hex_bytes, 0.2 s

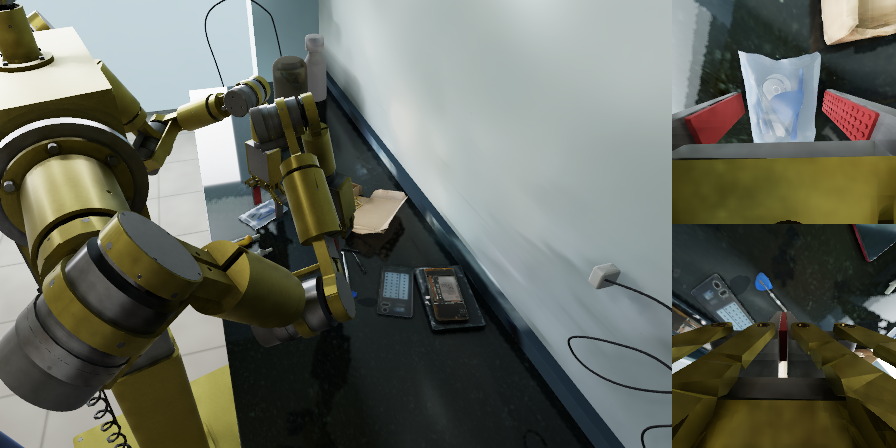R 7 668 799, 14 97 21, -83 0 56, 0. L -187 785 1077, -1 100 -1, 73 0 -68, 82. Camera 794, 0 61 79, 100 0 0

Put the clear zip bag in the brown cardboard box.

800800800800800800FE78047F0817800800800000
